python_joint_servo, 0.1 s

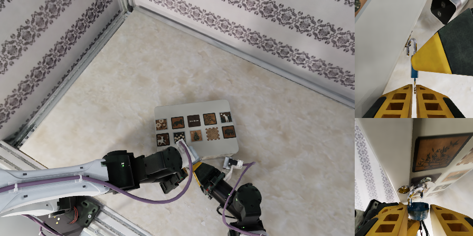R joints 34 111 29 64 -40 82, 270 7 63, 25 94 -24, -11 -22 -97, 23. L joints -47 84 44 -13 4 -20, 244 35 70, 38 -47 -80, -51 -82 24, 1. Camera 164 12 752, 30 16 -94, 49 -87 1
right.servo_j([0.596, 1.935, 0.500, 1.121, -0.696, 1.438])
right.gripper.move(0.023)
left.servo_j([-0.821, 1.471, 0.767, -0.223, 0.062, -0.342])
left.gripper.move(0.001)

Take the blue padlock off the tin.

right.servo_j([0.599, 1.932, 0.498, 1.111, -0.680, 1.441])
right.gripper.move(0.016)
left.servo_j([-0.833, 1.447, 0.758, -0.238, 0.055, -0.349])
left.gripper.move(0.000)
